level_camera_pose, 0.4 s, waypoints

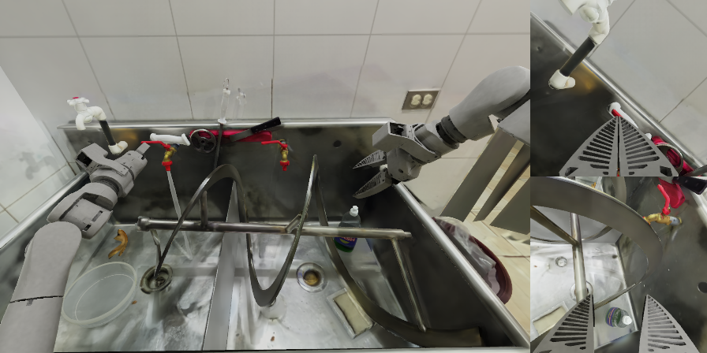R 268 373 493, -35 82 45, 22 -39 89, 83. L -402 334 640, -8 6 100, 74 -67 10, 0. Base. Camera 838, 0 58 81, 100 1 0
R567593373465582545522461589083 L399584410492506600574433510000 B500500500

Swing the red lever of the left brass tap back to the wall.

R567593373465582545522461589084 L400583411492505600574434509000
